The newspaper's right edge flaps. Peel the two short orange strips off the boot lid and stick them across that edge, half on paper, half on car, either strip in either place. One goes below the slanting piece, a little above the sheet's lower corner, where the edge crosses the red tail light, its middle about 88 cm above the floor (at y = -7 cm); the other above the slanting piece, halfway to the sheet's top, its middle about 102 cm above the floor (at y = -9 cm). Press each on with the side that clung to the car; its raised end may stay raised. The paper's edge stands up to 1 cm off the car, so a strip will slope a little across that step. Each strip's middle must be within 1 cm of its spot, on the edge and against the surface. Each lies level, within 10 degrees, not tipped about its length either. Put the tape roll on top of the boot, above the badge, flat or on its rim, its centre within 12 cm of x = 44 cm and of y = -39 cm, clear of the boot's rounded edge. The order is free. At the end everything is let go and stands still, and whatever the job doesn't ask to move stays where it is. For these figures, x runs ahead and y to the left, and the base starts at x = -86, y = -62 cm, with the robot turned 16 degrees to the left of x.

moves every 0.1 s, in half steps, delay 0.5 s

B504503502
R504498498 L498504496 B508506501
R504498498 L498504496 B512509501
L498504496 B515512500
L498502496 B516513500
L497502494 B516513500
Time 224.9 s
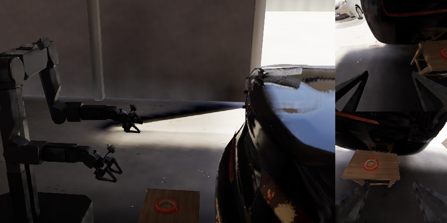C520 R449717626582554482489485402099e332691632 L464713761586552500492513401099e347692778

B516513500
B516513500
B516513500
B516513500
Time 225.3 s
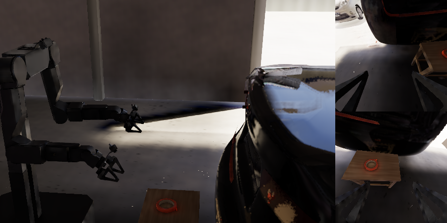C520 R451717627582554482489485402099e334691634 L466713763586552500492513401099e349692780

B516513500
B516514500
B516514499
B516514499
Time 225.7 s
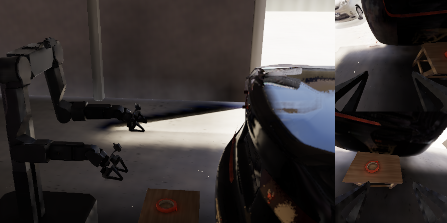C520 R455717630582554482489485402099e338691636 L470713765586552500492513401099e353692782

B517513500
B517513500
B517513500
B516513500
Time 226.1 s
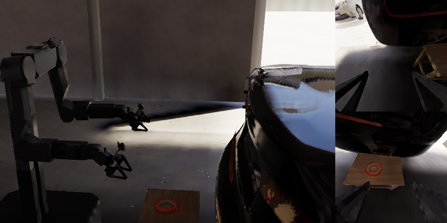C520 R460717632582554482489485402099e342691639 L474713768586552500492513401099e357692785

B516513499
B516513499
B516513499
B516514500
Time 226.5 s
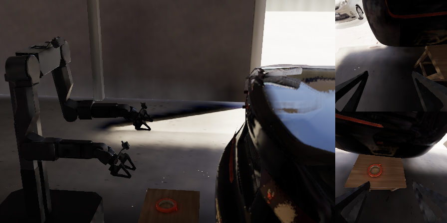C520 R464717635582554482489485402099e347691641 L479713771586552500492513401099e361692787

B516514500
B516514500
B516514500
B516513500
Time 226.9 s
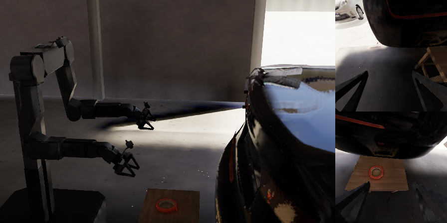C520 R468717638582554482489485402099e351691644 L483713773586552500492513401099e366692790

B516513500
B516513499
B517513499
B517513500
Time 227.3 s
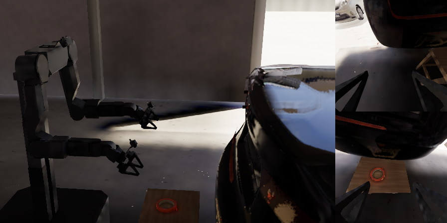C520 R472717640582554482489485402099e355691647 L487713776586552500492513401099e370692793

B517513499
B516513499
B516514500
B516514500
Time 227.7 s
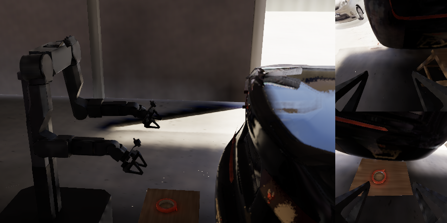C520 R476717643582554482489485402099e359691649 L491713778586552500492513401099e374692795

B516514499
B516513499
B516513500
B516513500
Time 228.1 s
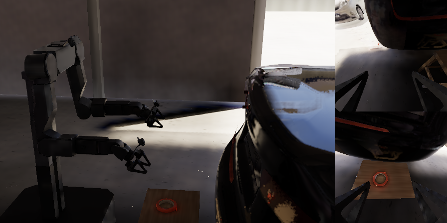C520 R481717645582554482489485402099e364691652 L496713781586552500492513401099e379692798

B516513499
B516513499
B516513500
B517513500
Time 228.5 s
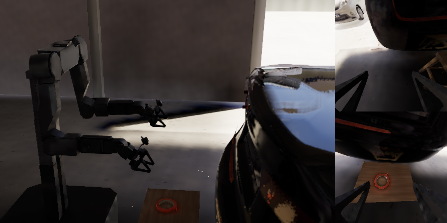C520 R485717648582554482489485402099e368691654 L500713783586552499492513401099e383692800

B517514499
B517514499
B516514500
B516514500
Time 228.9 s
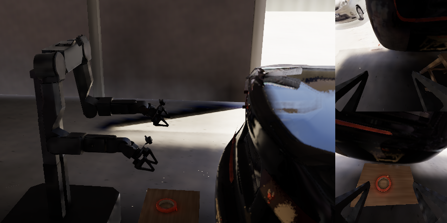C520 R489717650582554482489485402099e372691657 L504713786586552499492513401099e387692803

B516513500
B516513499
B516513499
B516513499
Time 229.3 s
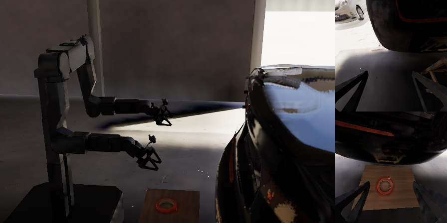C520 R493717653582554482489485402099e376691659 L509713788586552499492513401099e392692805

B516513500
B516513500
B516513500
B516514500
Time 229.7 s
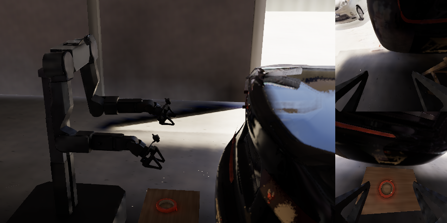C520 R498717655582554482489485402099e380691662 L513713791586552499492513401099e396692808

B517514499
B517514499
B517513500
B516513500
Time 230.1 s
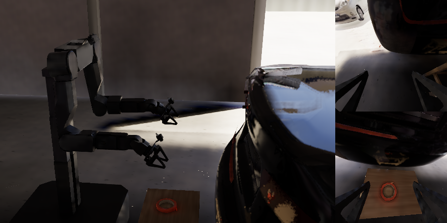C520 R502717658582554482488485402099e384691665 L517713793586552499492513401099e400692810

B516513499
B516513499
B516513499
B516513500
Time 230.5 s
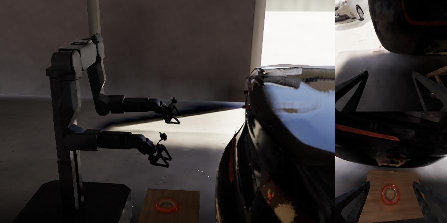C520 R506717660582554482488485402099e389691667 L522713796586552499491513401099e404692813

B516514500
B516514500
B516514500
B516513499
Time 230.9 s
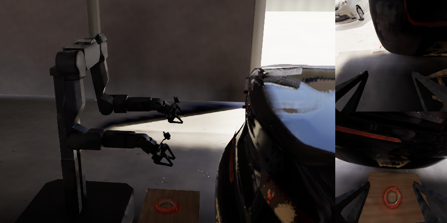C520 R510717662582554482488485402099e393691670 L526713798586552499491513401099e409692815

B516513499
B516513500
B516513500
B517513500
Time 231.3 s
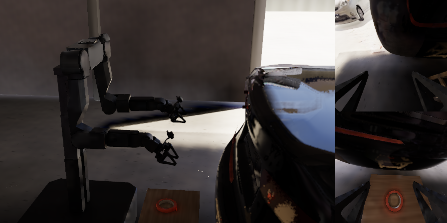C520 R514717665582554482488485402099e397691672 L530713801586552499491513401099e413692818

B517513499
B517514499
B516514499
B516514500
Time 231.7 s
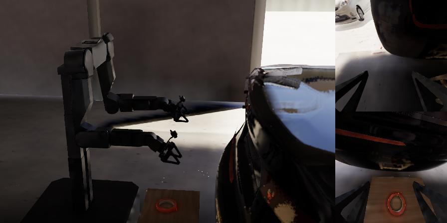C520 R518717667582554482488485402099e401691675 L534713803586552499491513401099e417692821

B516513500
B516513500
B516513500
B516513499
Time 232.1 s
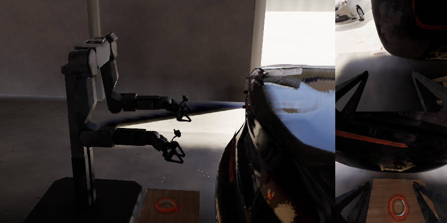C520 R523717670582554482488485402099e406691677 L539713805586552499491513401099e422692823

B516513499
B516513500
B516514500
B516514499
